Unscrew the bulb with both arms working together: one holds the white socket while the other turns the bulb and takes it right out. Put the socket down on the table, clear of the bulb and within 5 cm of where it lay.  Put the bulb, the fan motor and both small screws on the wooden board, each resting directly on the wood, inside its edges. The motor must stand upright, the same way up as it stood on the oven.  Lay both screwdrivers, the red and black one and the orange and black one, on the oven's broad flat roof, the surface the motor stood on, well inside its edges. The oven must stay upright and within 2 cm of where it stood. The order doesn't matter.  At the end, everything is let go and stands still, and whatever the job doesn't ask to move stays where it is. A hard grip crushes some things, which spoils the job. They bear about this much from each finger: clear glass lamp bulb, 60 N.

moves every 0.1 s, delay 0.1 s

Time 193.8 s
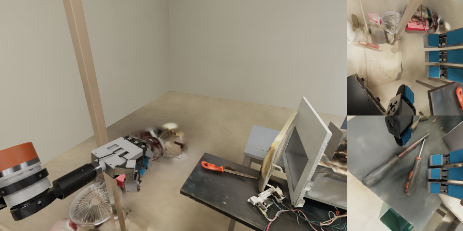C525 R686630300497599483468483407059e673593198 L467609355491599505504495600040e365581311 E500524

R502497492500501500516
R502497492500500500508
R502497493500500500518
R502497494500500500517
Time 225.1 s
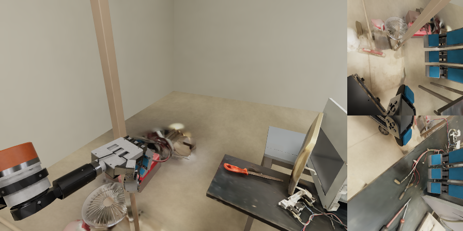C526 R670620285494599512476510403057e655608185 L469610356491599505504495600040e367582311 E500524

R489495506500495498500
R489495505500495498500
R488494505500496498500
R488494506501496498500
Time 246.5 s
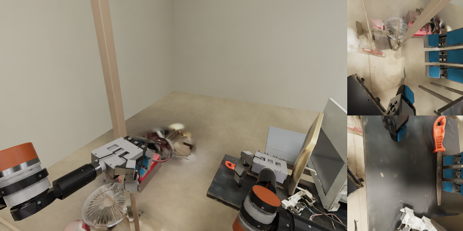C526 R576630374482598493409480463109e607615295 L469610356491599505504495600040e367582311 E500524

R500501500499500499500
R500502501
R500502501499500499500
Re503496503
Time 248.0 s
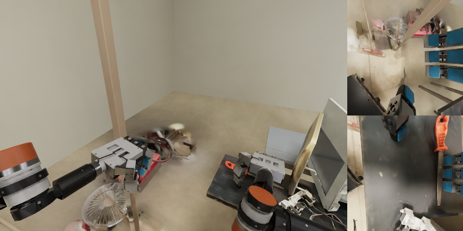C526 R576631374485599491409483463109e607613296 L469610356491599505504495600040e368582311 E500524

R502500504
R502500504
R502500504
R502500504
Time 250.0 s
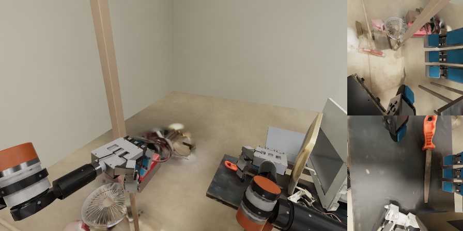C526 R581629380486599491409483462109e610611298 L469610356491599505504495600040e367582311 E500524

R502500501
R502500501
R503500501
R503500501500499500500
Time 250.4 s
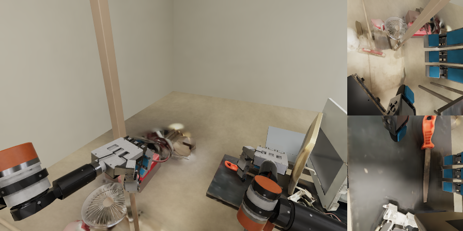C526 R582629380486599491409483462109e610611298 L469610356491599505504495600040e367582311 E500524

R502500501
R502500501
R502500500
R503500500e499504497
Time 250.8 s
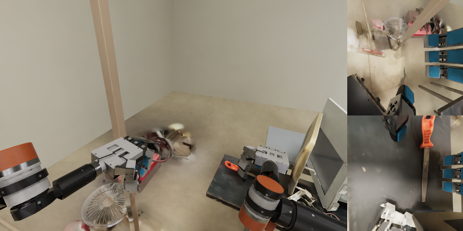C526 R583629380486599491409483462109e611611298 L469610356491599505504495600040e367582311 E500524

R503500501e499504497
hold
hold
hold
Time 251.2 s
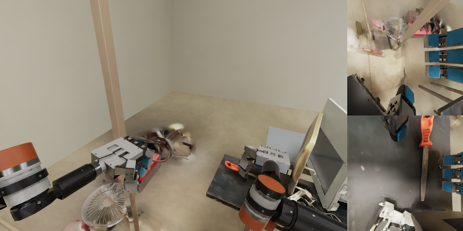C526 R584629380486599491409483462109e611612298 L469610356491599505504495600040e367582311 E500524

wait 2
B504504500
B507507500
B511510500
B514512500
B515513500
B515513500
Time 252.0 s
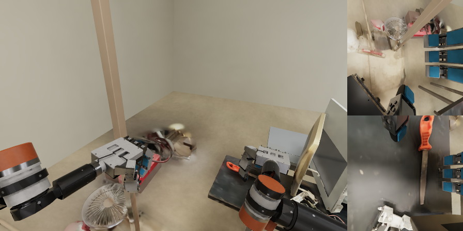C525 R586630381486599491409483461109e613614298 L471612357491599505504495600040e370584312 E500524

B516513500
B516512500
B516512500
B517512500
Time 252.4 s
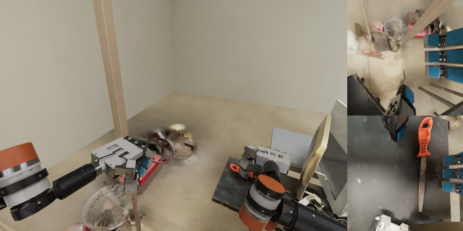C525 R584629379486599491409483462109e611612296 L469611355491599505504495600040e368582311 E500524

B517512500
B517512500
B517512500
B517511500
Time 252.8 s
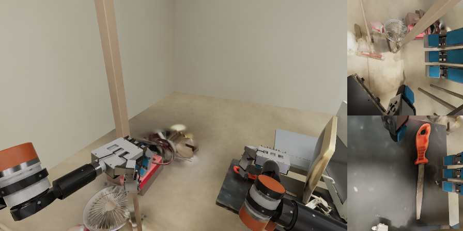C526 R583631376486599490409483461109e611615293 L468613351491599505503495600040e367585306 E500524

B517511500
B516511500
B513509500
B509506499
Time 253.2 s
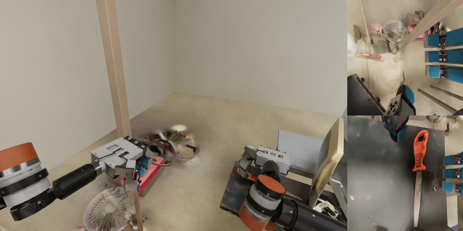C525 R584631381486599490409483461109e612615298 L469613355491599505503495600040e368584310 E500524

B506503500
hold
hold
hold
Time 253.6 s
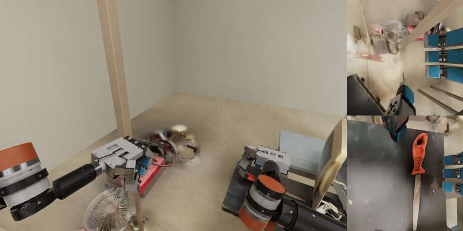C525 R580632375486599491409483462109e608615292 L466614351491599505504495600040e364585306 E500524

hold
R504498498499504500500
R507497495499508501500
R506497495499508501500
R504498497499505501500
R503498498500505501500
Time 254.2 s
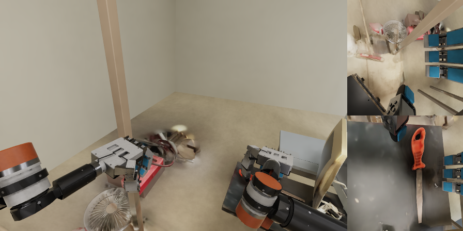C525 R583631374484598490406482471109e605614293 L466614351491599505504495600040e364585306 E500524

R505498497500506501500
R505498496499506501500
R504498497499506501500
R503498498500505501500
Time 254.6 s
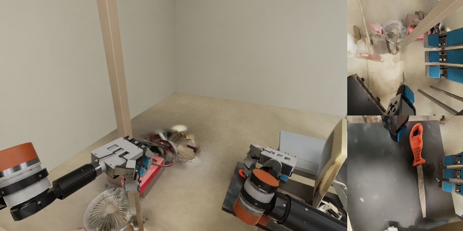C525 R585631372482598491404480479109e603613294 L466614351491599505504495600040e364585306 E500524

R503498498500504500500
R503498497499504500500
R502499498499503501500
R502499499500503501500
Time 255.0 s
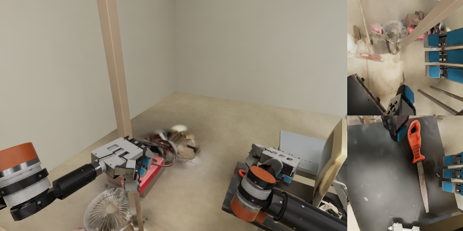C525 R586630371480598491403479486109e601612294 L466614351491599505504495600040e364585306 E500524

R503499498500503500500
R502499498500503500500
R502499499
R502499499500502500500
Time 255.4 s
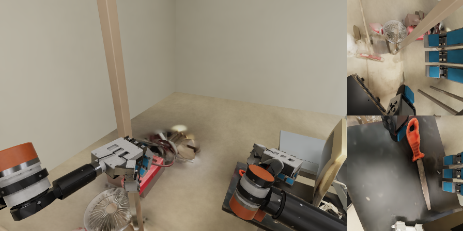C525 R587630370479598492403479490109e601611295 L466614351491599505504495600040e364585306 E500524

hold
R501500499499501501500
R501500499499502501500
R501500499
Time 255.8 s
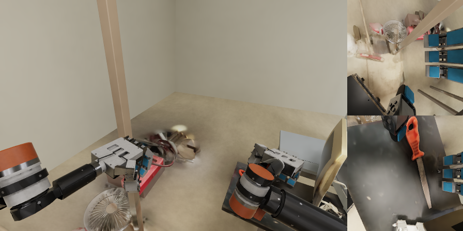C525 R588630370479597492403478493109e600611295 L466614351491599505504495600040e364585306 E500524

R502500499500502500500
R502500499
R501500499500502501500
R502500499
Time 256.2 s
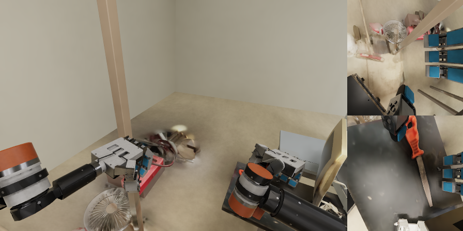C525 R589630369478597492403478495109e600611295 L466614351491599505504495600040e364585306 E500524

R502500499500502500500
hold
Re502496503
Re503496502
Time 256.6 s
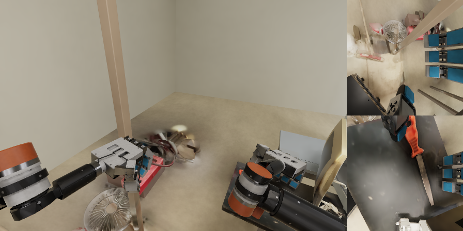C525 R589631369477597493403477498109e599611295 L466614351491599505504495600040e364585306 E500524

hold
hold
hold
hold
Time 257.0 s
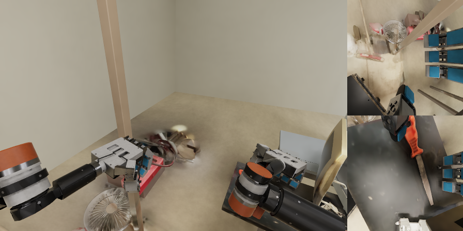C525 R589630369478597493403477498109e600610295 L466614351491599505504495600040e364585306 E500524

hold
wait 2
R500501500
R500502500
hold
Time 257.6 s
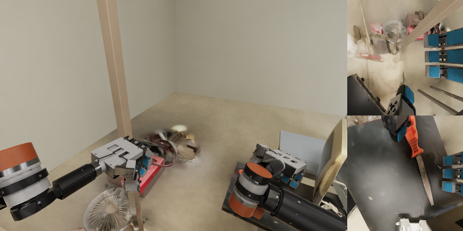C525 R589631369478597493403477498109e600610295 L466614351491599505504495600040e364585306 E500524

R500502500
R500502500
hold
hold
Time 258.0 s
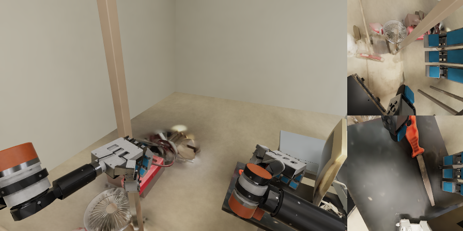C525 R589631369478597493403477498109e600610295 L466614351491599505504495600040e364585306 E500524

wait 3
R499501500
R499502500
R500502499
R500502499
R499502500
hold
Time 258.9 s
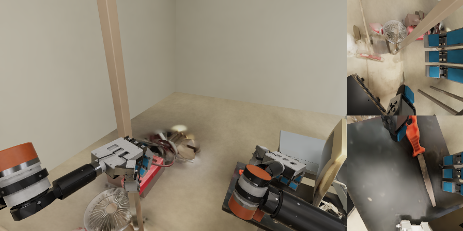C525 R589632369478597493403477498109e600611295 L466614351491599505504495600040e364585306 E500524

hold
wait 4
R500500501
hold
hold
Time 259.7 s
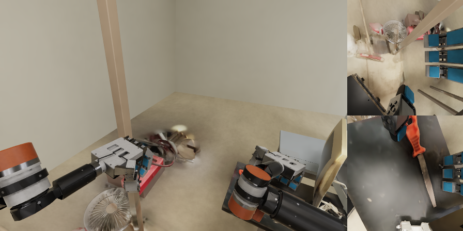C525 R589633369478597493403477498109e600611295 L466614351491599505504495600040e364585306 E500524

hold
hold
R500499501
R499499502
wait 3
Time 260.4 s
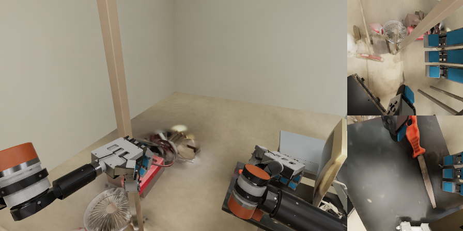C525 R589632370478597493403477498109e600610295 L466614351491599505504495600040e364585306 E500524

hold
R500500499
R499500499
R499500499
R499500498
hold
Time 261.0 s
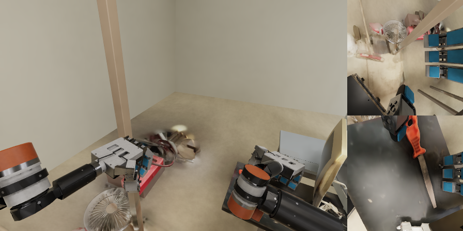C525 R589632369478597493403477498109e599611295 L466614351491599505504495600040e364585306 E500524

hold
hold
hold
R500499500500500500512
R500499500500500500512
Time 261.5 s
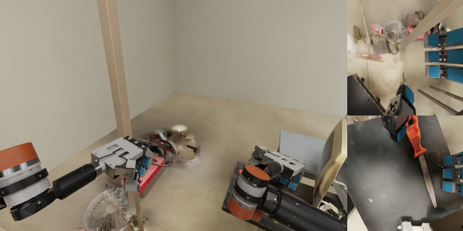C525 R588632369478597493403477498112e599611295 L466614351491599505504495600040e364585306 E500524

R500499500500500500517
R500499501500500500512
R500499501500500500517
R500499500500500500513
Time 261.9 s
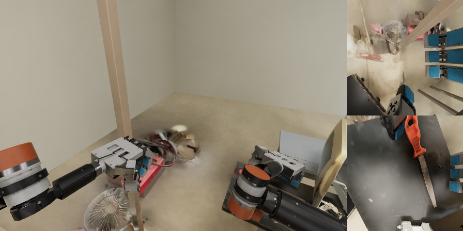C525 R589632369478597493403477498132e599611295 L466614351491599505504495600040e364585306 E500524

R498499497500499500506
R496499495
R495500495500499500500
R496500497
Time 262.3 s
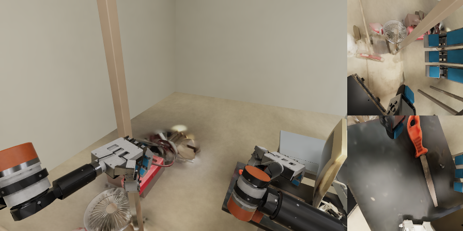C525 R587632368478597493403477497139e599611295 L466614351491599505504495600040e364585306 E500524

R497500497500499500500
R497500496
R497501497500499500500
R497500497
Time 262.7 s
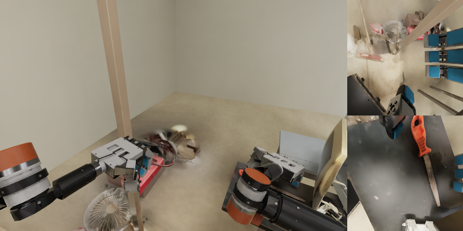C525 R586632366478597492403477495139e599612294 L466614351491599505504495600040e364585306 E500524

R497500497500499500500
R498500498
R499500498
R498500498
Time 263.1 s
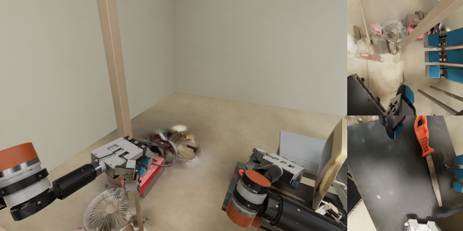C525 R585632365478597492403477494139e599612294 L466614351491599505504495600040e364585306 E500524

R498500498499499500500
R498500498
hold
R499500499
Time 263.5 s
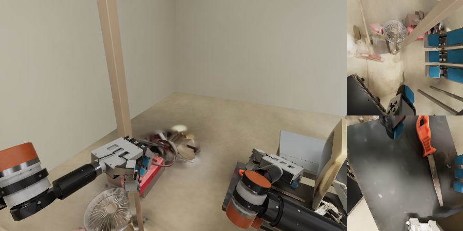C525 R584632364478597491403477493140e599612293 L466614351491599505504495600040e364585306 E500524

R498500498
R498500498500499500500
hold
R499500500
